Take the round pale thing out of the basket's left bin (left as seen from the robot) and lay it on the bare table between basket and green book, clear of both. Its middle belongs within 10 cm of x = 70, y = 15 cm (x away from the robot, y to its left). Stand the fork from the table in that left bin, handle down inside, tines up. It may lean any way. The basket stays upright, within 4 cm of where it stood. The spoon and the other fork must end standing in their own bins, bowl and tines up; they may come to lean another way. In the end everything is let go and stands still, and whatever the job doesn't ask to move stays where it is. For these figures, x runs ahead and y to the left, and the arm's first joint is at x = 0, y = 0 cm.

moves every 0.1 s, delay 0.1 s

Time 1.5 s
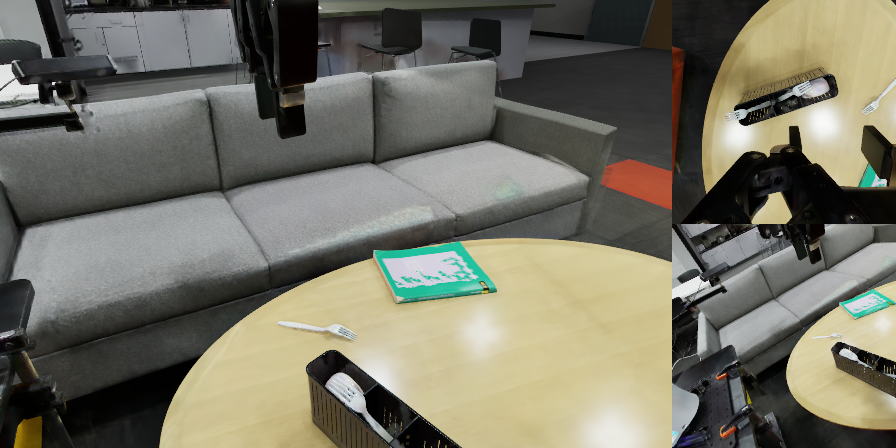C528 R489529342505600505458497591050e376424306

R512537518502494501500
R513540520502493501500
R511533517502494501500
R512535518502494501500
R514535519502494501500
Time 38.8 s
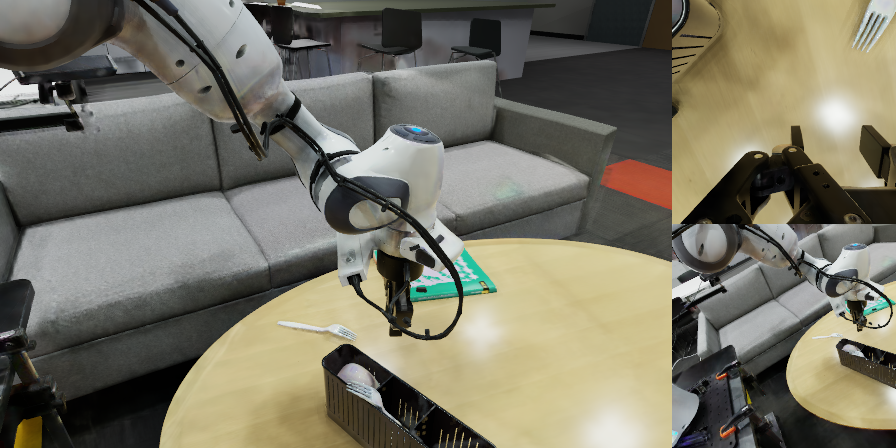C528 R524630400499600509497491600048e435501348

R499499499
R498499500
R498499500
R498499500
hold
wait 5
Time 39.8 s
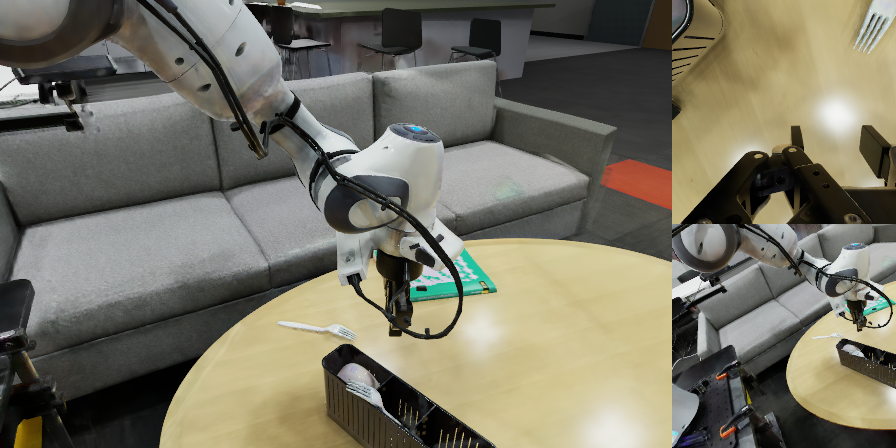C528 R524630400499600509496491600048e435501348

hold
hold
hold
R500487498500504500540
R500474496499508500540
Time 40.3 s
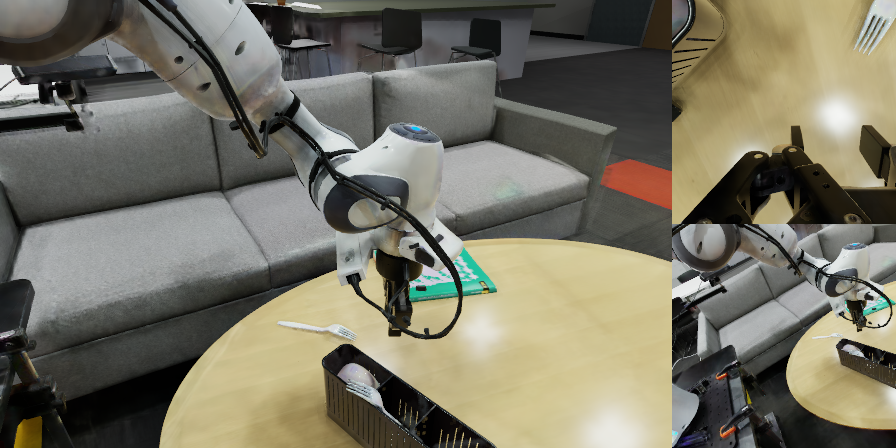C528 R524629400499600509497491600049e435498349

R498457492499512500540
R496445488499515501527
R493446478498518501515
R491452468498521502500
R489469459499522503500
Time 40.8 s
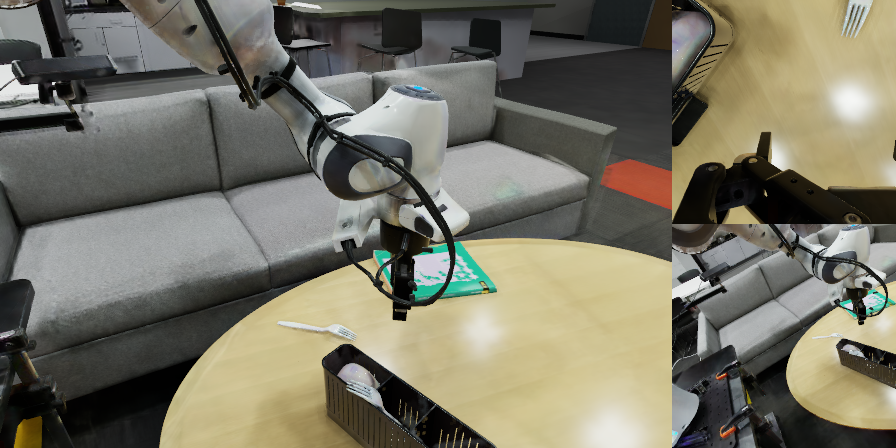C528 R525611393502600505519495598089e432485348

R489484453499523503500
R490494461500518502500
R493500462500518501500
R496502463501518500500
R498502467502517500500
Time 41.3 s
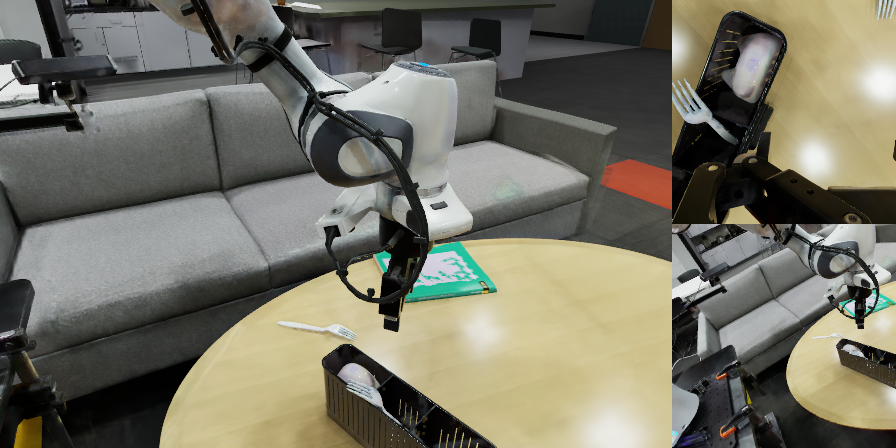C528 R522609376499600501541500591089e430475345

R499501464502518499500
R500499462502519499500
R501499466501517499500
R500499464501518499500
R501499466501518499500
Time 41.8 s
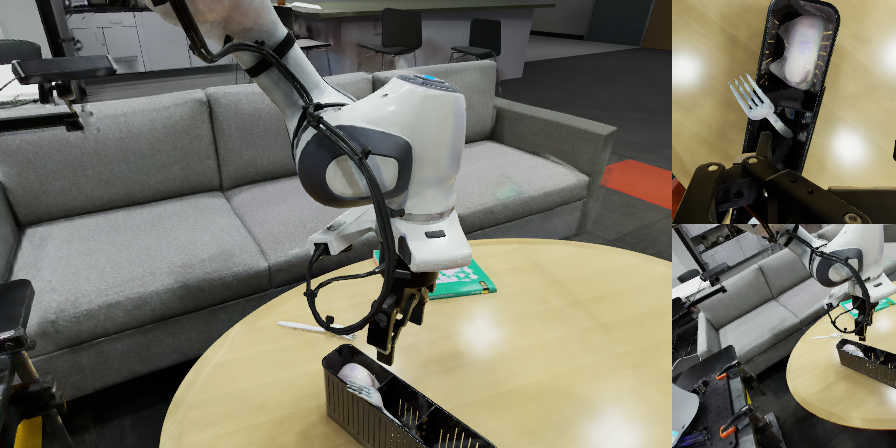C528 R521609360499600498560502580089e430472343

R502500471502516499500
R502507478502512499500
R503512486503509498500
R504516492503507498500
R505514498503505498500
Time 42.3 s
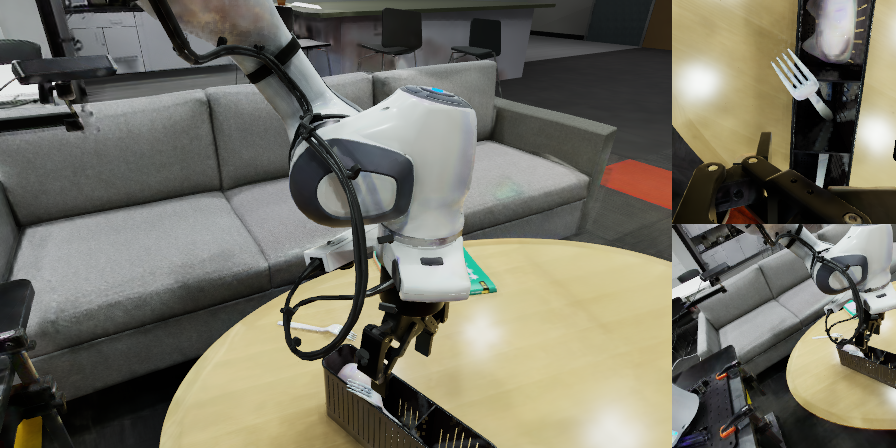C528 R520611350498600497570503572089e431470341

R507515502503503498500
R509516505503502498500
R510518506503501497500
R510519507503501497500
R511520508503501497500
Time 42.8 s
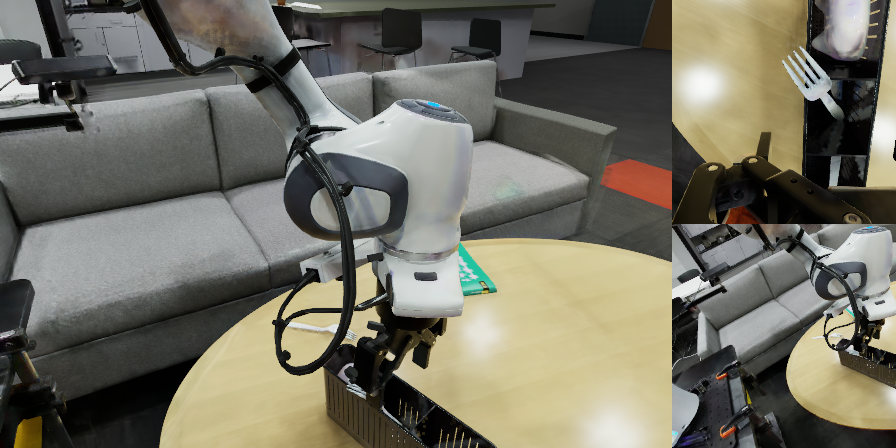C528 R519614349498600497571504570089e431472341

R511520508503501498500
R511518508503501498500
R513514508503501498500
R514512509504501497500
R515510509504501497500
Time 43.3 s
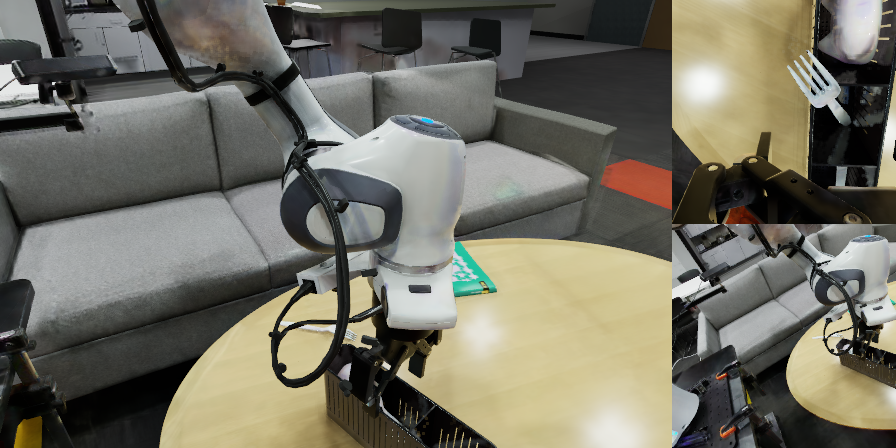C528 R518617349497600496571504570089e432473341

R514509509504501498500
R514509509504501498500
R514509509504501498500
R513508507503500498500
R509507504
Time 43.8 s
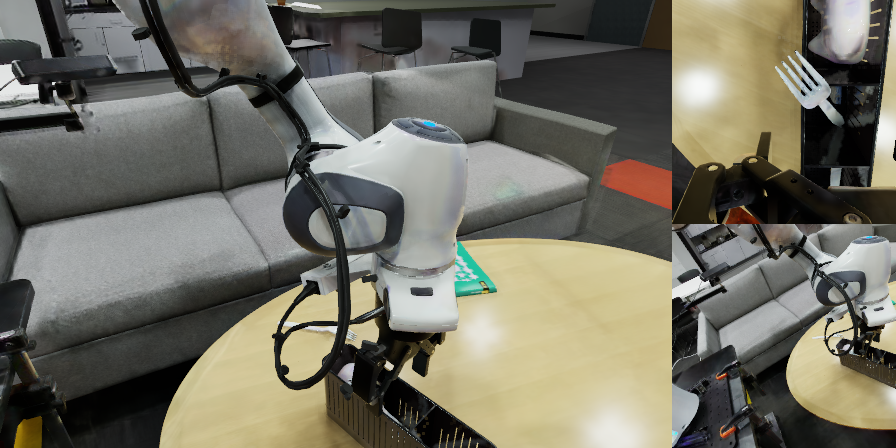C528 R521618351499600499572501569089e433475341

R506504502
R502501501
R500498501
R499497501
R498497500
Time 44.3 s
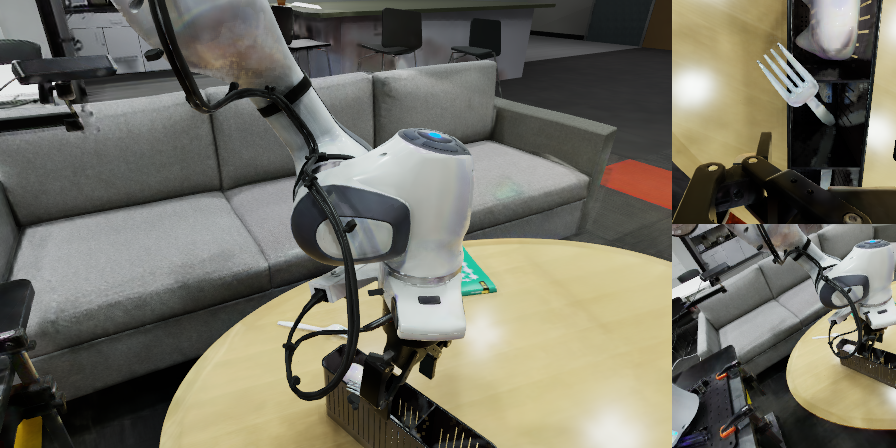C528 R522620351500600500571500570089e434477341

R497497500
R497497500
R497497500
R497497500
R497497500
R497497499
R497497499
R497498499
R496499499
R497500499
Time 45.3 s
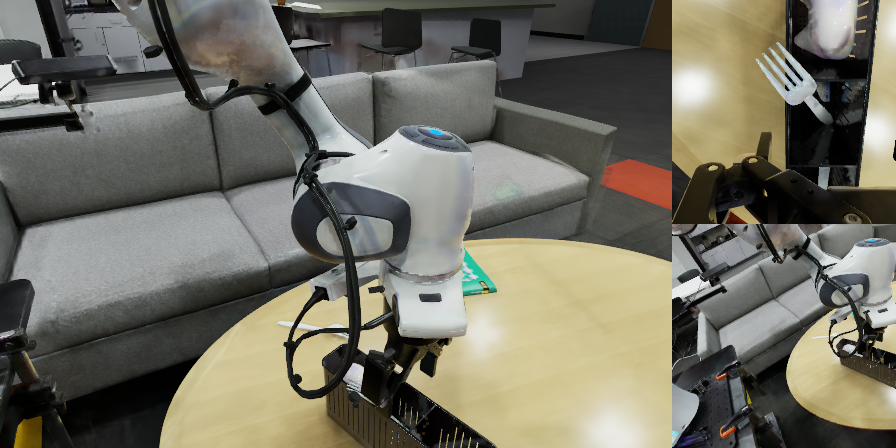C528 R522619351500600500571500570089e434477341

R498500500
hold
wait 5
R500506499
R500511499
R500513499
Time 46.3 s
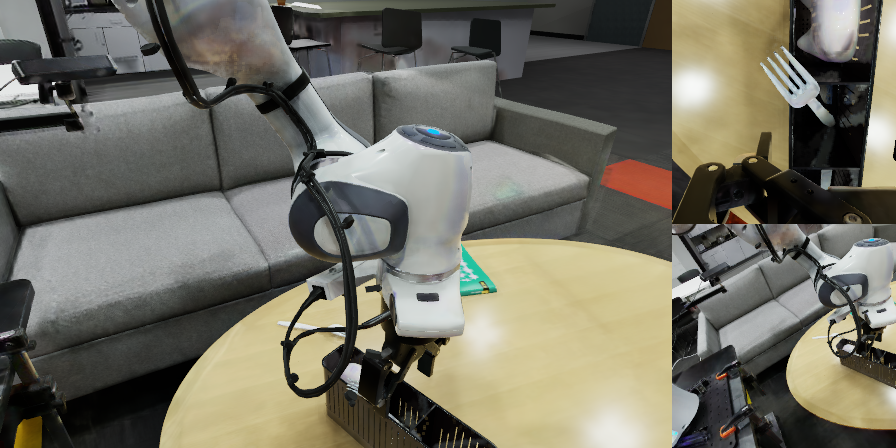C528 R521619351499600500571501570089e434477341

R501516499500500500493
R503517499500500499493
R504518499500500499494
R506518499
R507518500
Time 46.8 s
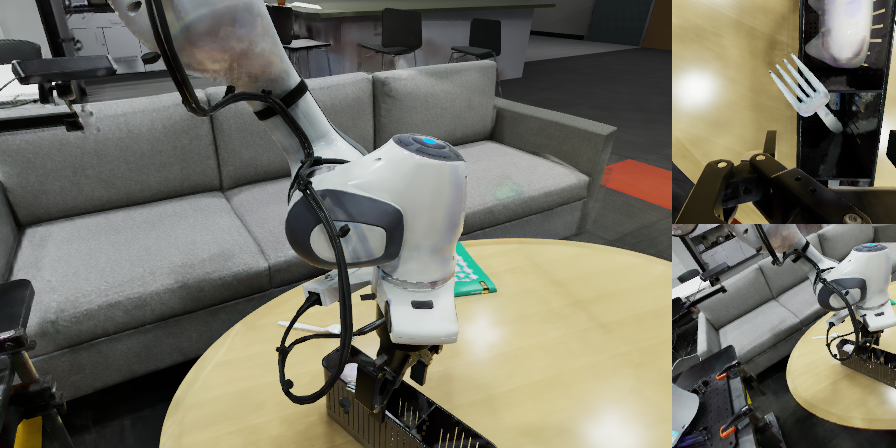C528 R519622351498600499571502570082e434478341

R508517500
R509514501
R510512501
R511510502501500498472
R511509502501500498472
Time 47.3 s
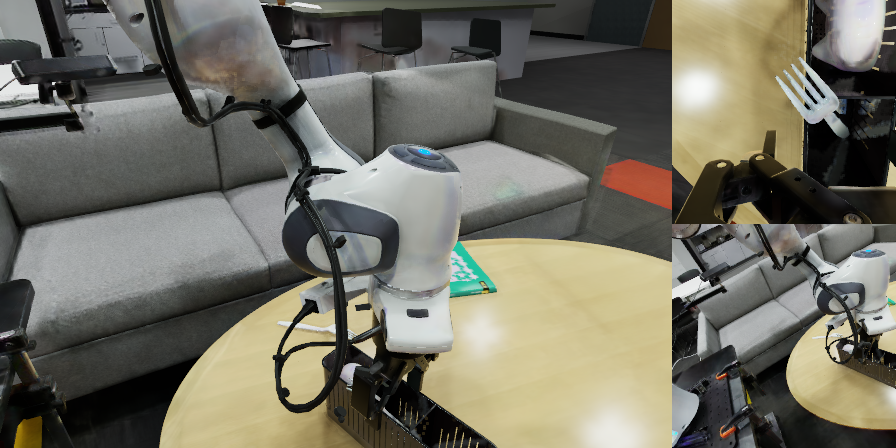C528 R519624351499600499571501570073e435479341

R510509501501500499473
R506508500500500500488
R503507499500500500494
R501507499500500500494
R501507499500500500494
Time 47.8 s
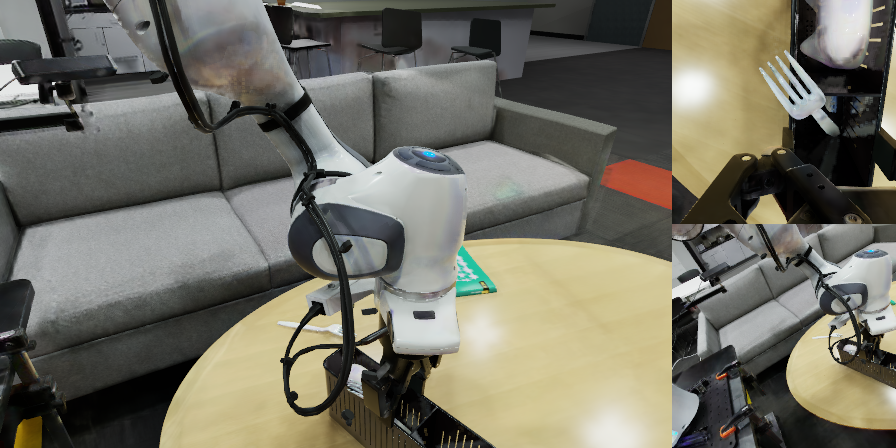C528 R521624351500600500571500570060e435480341

R501507499
R500507499
R500507499
R500507499
R500507499
R500507499
R500507499
R500507499
R500507499
R500507499
R500507499
R500507499
R498508498
R495508496
R492508494500501500490
R489508493
R487508491
R484508489499502500490
R481508488
R479508487
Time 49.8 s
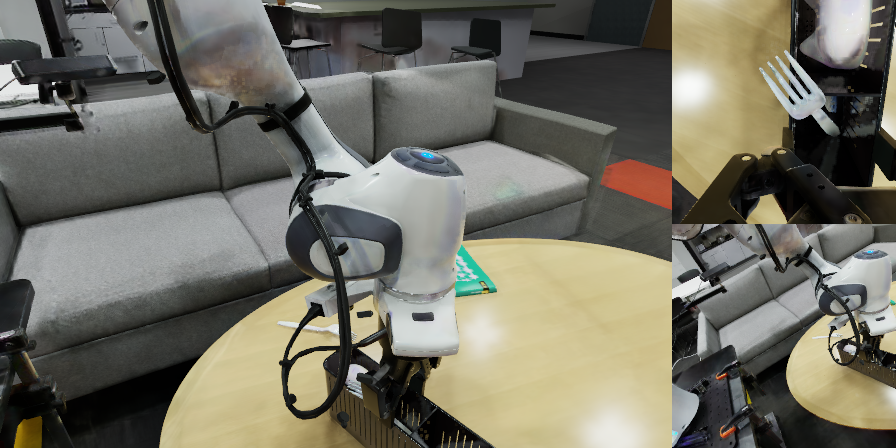C528 R521624351501600501572499570060e435480341

R479508487499503502490
R477508486499503502490
R475509485499503503490
R475509485499502503490
R476509486499502503490
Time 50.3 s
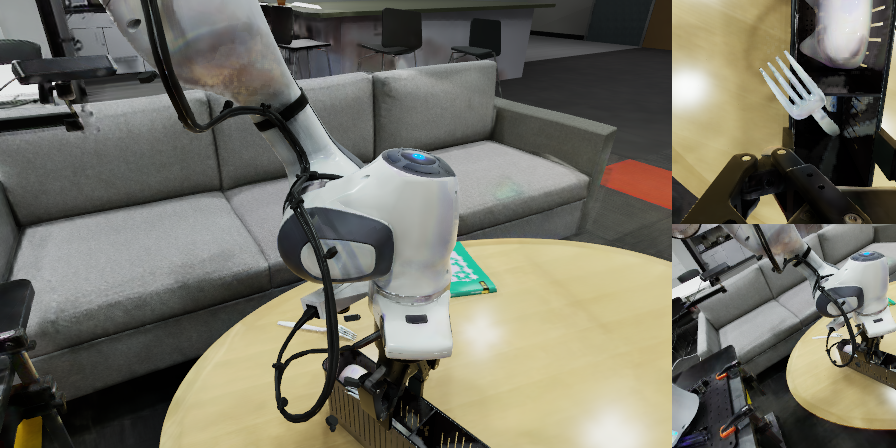C528 R521624350503600501573497568060e435479341

R476509486498501503490
R477509487498501504490
R477509487498501504490
R477509487498501504490
R477509487498501504490
R477509487498501504490
R477509487498501504490
R477508487498501504490
R477507488498500504490
R477506488498500504490
R477505488498500504490
R477505488498500504490
R477504488498500504490
R477503488498500504490
R477503488498500504490
R478502488498500504490
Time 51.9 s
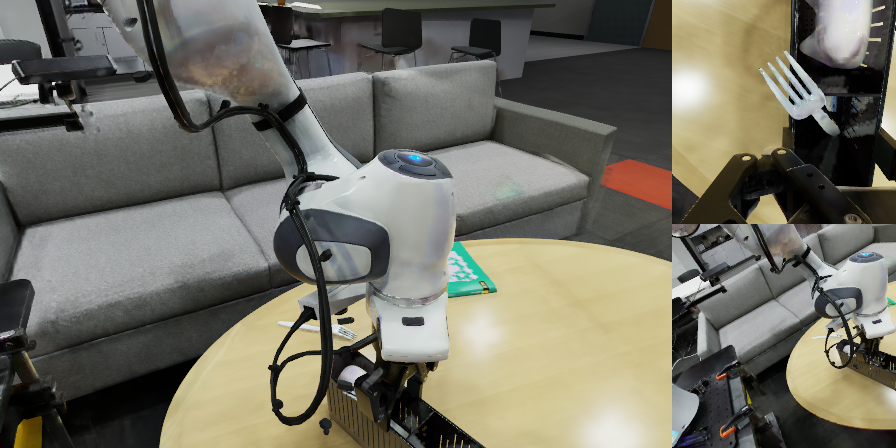C528 R520624349503600501573497568060e435478340

R478502489498500504490
R479502489498500504490
R479501489498500503490
R479501489498500503490
R479501489498500503490
R480501490498500503490
R480501490498500503490
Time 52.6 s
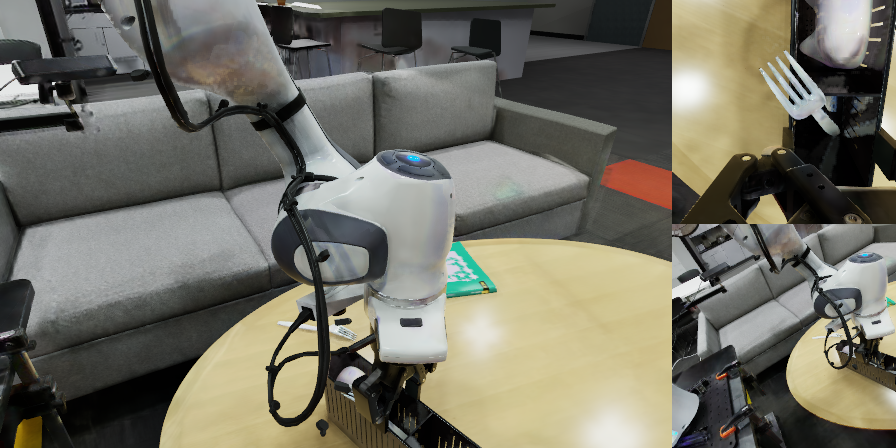C528 R519624349502600501573497568060e435478340

R481501491498500503490
R481501491498500503490
R481501491498500503490
R481501491498500503490
R480501490498500503490
R480500490498500503490
R479499489498500503490
R479498489498500503490
R479498489498500503490
R479498489498500503490
R479498489499500503490
R479498489499500503490
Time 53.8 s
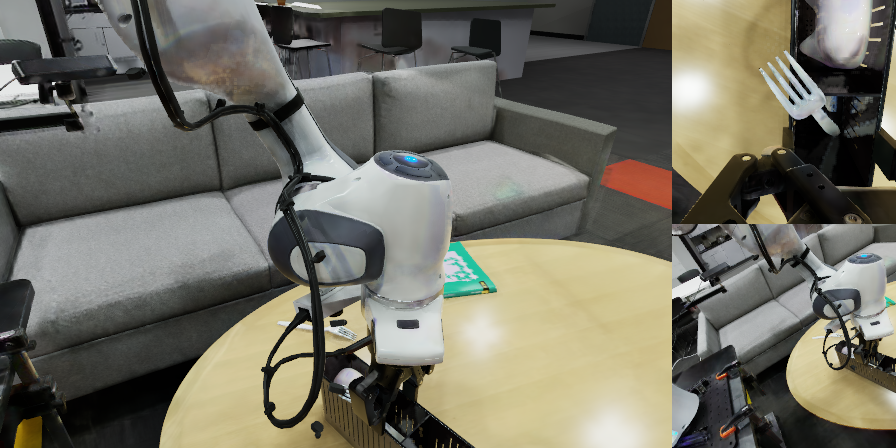C528 R518624348502600501574498568060e434477340

R480498489499500503490
R482498491
R483498492
R483498493
R483497493
